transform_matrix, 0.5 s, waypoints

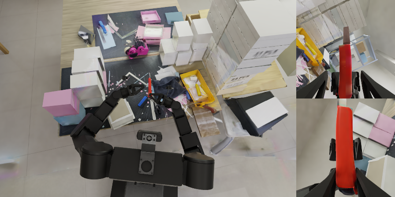R 452 18 267, 26 95 15, 41 3 -91, 31. L 495 77 289, 39 -91 15, -43 -4 90, 55. Camera -84 -2 1266, 45 3 -89, 10 -99 2
right matrix: 0.874 0.408 0.265 0.452 -0.302 0.029 0.953 0.018 0.381 -0.912 0.149 0.267; gripper: 0.031
left matrix: 0.814 -0.431 0.388 0.495 0.414 -0.037 -0.910 0.077 0.406 0.901 0.149 0.289; gripper: 0.055

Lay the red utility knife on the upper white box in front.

right matrix: 0.875 0.404 0.268 0.452 -0.306 0.031 0.952 0.018 0.376 -0.914 0.150 0.265; gripper: 0.019
left matrix: 0.822 -0.418 0.388 0.510 0.416 -0.025 -0.909 0.035 0.389 0.908 0.154 0.294; gripper: 0.056
